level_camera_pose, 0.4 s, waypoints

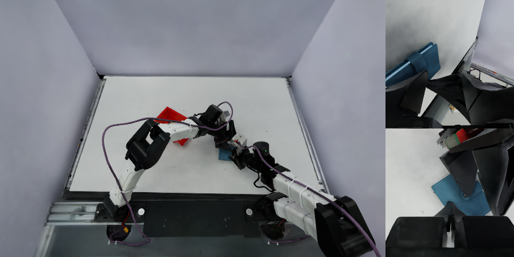R 172 822 343, -61 54 57, 68 -1 73, 0. L 189 798 388, 83 56 -7, 55 -83 -6, 59. Camera 857, 0 86 51, 100 0 0
R543706336439554557568499573000 L547699347583556493555417494059

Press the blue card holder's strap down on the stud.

R544707335441557557569500573000 L546704346581558491557418496060
